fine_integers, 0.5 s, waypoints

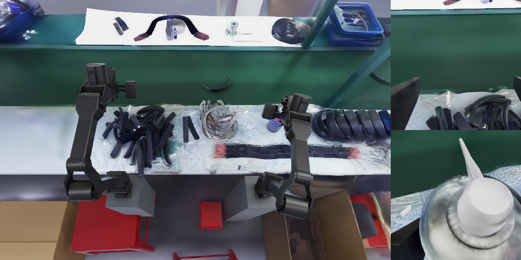R 308 -385 174, 70 -18 -69, -26 -97 0, 62. L 355 307 279, 78 1 -63, 1 -100 -1, 86. Camera -190 6 963, 46 -1 -89, 1 -100 2
30815,-38506,17423,27740,-3633,11989,6171,35474,30744,27920,-28271,-33,-13512,8600

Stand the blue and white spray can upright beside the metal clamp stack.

29427,-36318,17740,28086,-2436,12190,4920,35474,30742,27923,-28270,-31,-13513,8600
